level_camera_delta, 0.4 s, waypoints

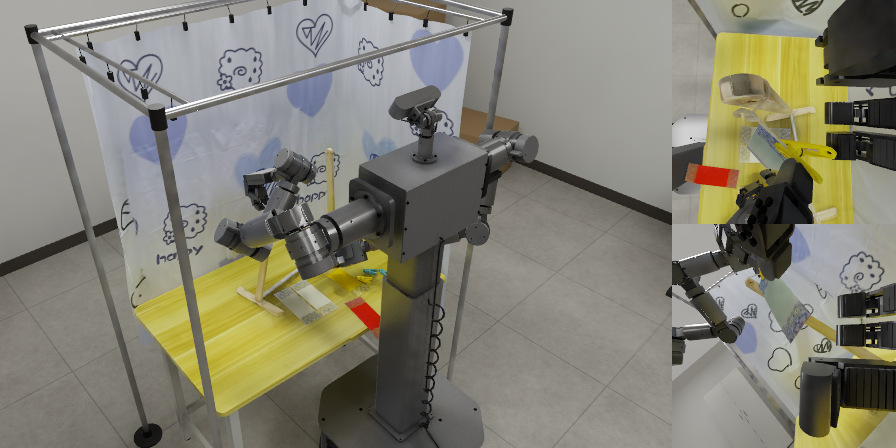R -41 1256 1696, -65 -59 -48, 58 -79 18, 61, tips -59 -57 143, -75 -126 141, -51 -145 140, -6 -90 64. L -208 1047 1651, 32 94 -12, -89 34 30, 27, tips -57 90 121, -59 122 118, -36 145 125, -11 105 32. Camera 1458, 0 56 83, 100 0 0

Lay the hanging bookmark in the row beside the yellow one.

R472504500508494502502t500499500i500500500m500500500r500500500 L500500500500500500502t500500500i500500500m500500500r500500500
